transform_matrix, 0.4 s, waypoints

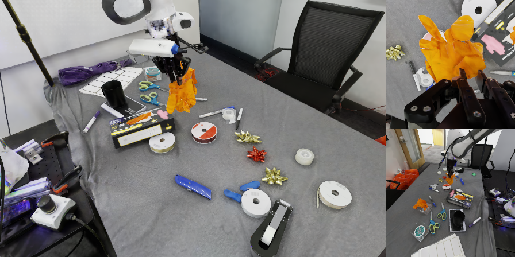R 597 -131 232, 10 -1 -99, -47 88 -6, 23. Camera 281 -727 624, 39 63 -68, 82 -57 -6
matrix: -0.876 -0.470 0.105 0.597 -0.474 0.880 -0.015 -0.131 -0.085 -0.062 -0.994 0.232; gripper: 0.023

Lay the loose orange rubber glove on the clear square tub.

matrix: -0.778 -0.618 0.118 0.639 -0.623 0.782 -0.010 -0.088 -0.086 -0.081 -0.993 0.234; gripper: 0.000
